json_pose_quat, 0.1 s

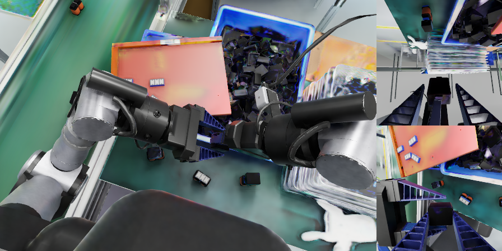R 307 -38 273, 9 59 -80, 14 -81 -57, 41. L 309 -35 268, 14 -81 -57, 98 18 0, 57. Camera 143 -10 835, 30 10 -95, 30 -95 0
{"right": {"position": [0.307, -0.038, 0.273], "rotation": [0.306, -0.948, -0.053, -0.064], "gripper": 0.041}, "left": {"position": [0.309, -0.035, 0.268], "rotation": [0.355, 0.568, 0.680, -0.300], "gripper": 0.057}}

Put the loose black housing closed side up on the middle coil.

{"right": {"position": [0.309, -0.039, 0.273], "rotation": [0.304, -0.949, -0.053, -0.067], "gripper": 0.029}, "left": {"position": [0.310, -0.035, 0.268], "rotation": [0.356, 0.568, 0.679, -0.299]}}
